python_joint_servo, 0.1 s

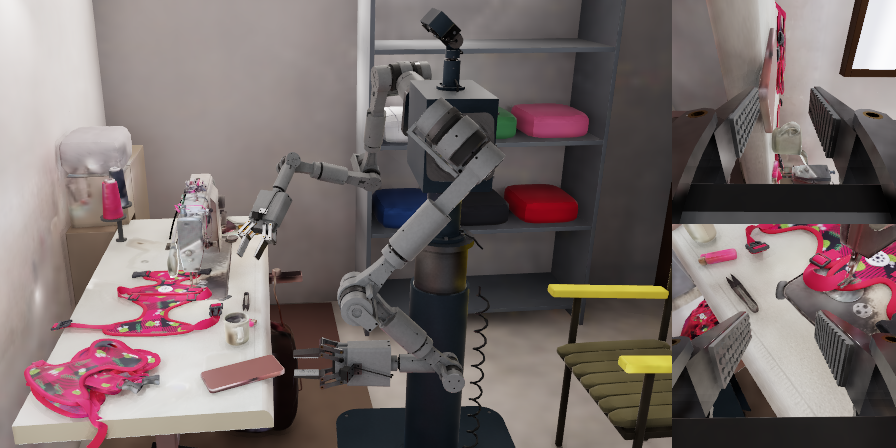R joints -89 83 96 -110 60 70 -40, 509 -168 85, 38 66 -65, 84 -54 -5, 50. L joints 46 96 69 -87 0 136 89, 364 329 27, 100 -3 0, 0 0 100, 40. Torso joints 103. Base. Camera 339 1682 846, -4 -94 -34, -100 4 0
right.servo_j([-1.549, 1.455, 1.672, -1.912, 1.048, 1.227, -0.701])
right.gripper.move(0.050)
left.servo_j([0.795, 1.669, 1.205, -1.517, -0.002, 2.373, 1.559])
left.gripper.move(0.040)
torso.move(0.103)
base.move(0.000, 0.000, 0.000)

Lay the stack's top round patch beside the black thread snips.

right.servo_j([-1.702, 1.481, 1.775, -2.011, 1.029, 1.156, -0.660])
left.gripper.move(0.042)
